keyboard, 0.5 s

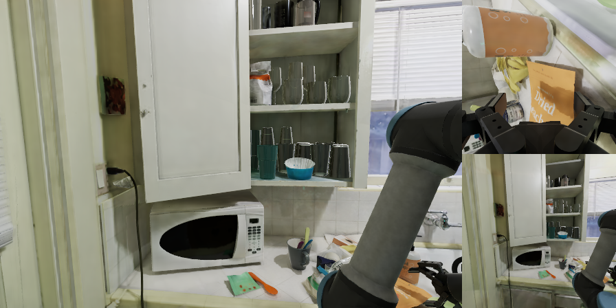R 603 523 733, -38 50 78, 21 87 -45, 85. Camera 577, 0 11 99, 100 2 0

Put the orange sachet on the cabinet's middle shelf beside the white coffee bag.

> d4 f1 s3 i3 q2 j1 x42
